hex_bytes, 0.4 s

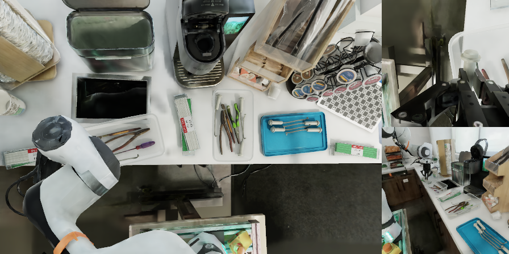R -179 775 -66, 1 97 -24, 1 24 97, 14. Camera 891, 16 98 6, 99 -16 0

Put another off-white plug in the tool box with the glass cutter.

8198439147FA7FD801FEE
